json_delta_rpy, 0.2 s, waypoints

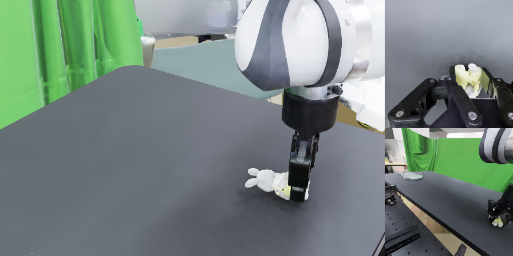R 368 -343 28, 0 0 -100, -35 94 0, 38. Camera 91 272 516, 53 -68 -51, -79 -62 0

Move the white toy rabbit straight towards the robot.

{"arm": {"position": {"x": -5.5, "y": 2.2, "z": -7.4}, "rotation": {"roll": 0.2, "pitch": -0.3, "yaw": -0.6}, "grip": 0.00}}
